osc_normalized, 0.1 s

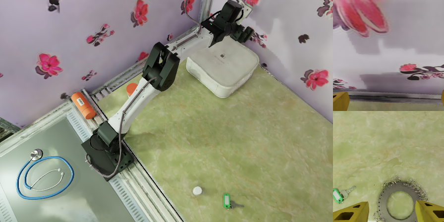R 241 -278 213, 55 7 -83, 13 -99 1, 45. L 718 362 156, 89 6 -45, 6 -100 0, 89. Camera 30 2 837, 25 32 -91, 78 -62 0

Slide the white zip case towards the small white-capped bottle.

[0.000, 0.000, 0.000, 0.004, 0.000, -0.003, 0.01, 0.018, 0.000, 0.009, 0.007, -0.025, -0.005, -0.90]
